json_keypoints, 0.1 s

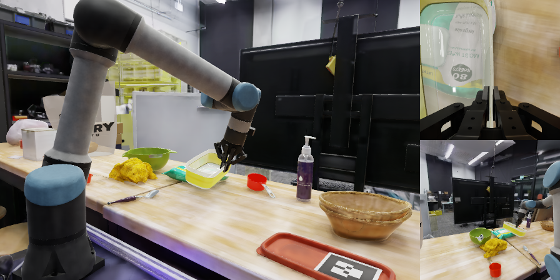R 533 -180 80, 10 34 -94, 7 -94 -33, 4. Camera -390 -574 308, 89 44 -13, 45 -90 2
{"arm": {"points": [520.9, -220.5, 192.2, 531.7, -168.7, 83.8, 533.3, -190.9, 75.9]}}

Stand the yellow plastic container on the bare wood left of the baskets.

{"arm": {"points": [509.0, -226.9, 233.5, 519.5, -178.5, 123.7, 520.7, -197.8, 117.2]}}
